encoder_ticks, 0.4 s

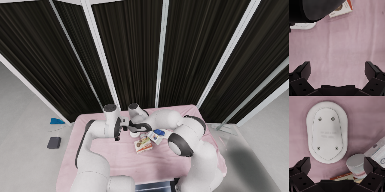R joints 25 22 14 -116 -8 137 2, 467 126 126, -1 0 -100, -6 -100 0, 85. L joints -1 -42 -1 -154 1 112 45, 326 244 312, 0 3 -100, -100 3 0, 85. Camera -61 59 1152, 67 -2 -74, -5 -100 -2
2337,2300,2209,731,1962,3601,2075,85,2042,1574,2036,299,2057,3322,2557,85

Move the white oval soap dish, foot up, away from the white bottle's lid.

2360,2407,2195,785,1929,3654,2101,85,2042,1574,2036,299,2057,3322,2557,85
